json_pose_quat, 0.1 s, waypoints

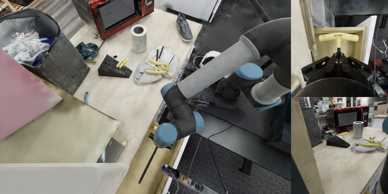R 264 542 -12, -1 0 -100, -100 2 1, 12. Camera 290 653 798, 19 -35 -92, -88 -47 0
{"arm": {"position": [0.264, 0.542, -0.012], "rotation": [0.002, 0.701, -0.713, -0.001], "gripper": 0.012}}

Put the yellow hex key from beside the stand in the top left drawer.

{"arm": {"position": [0.264, 0.547, -0.107], "rotation": [0.002, 0.699, -0.716, -0.002], "gripper": 0.000}}
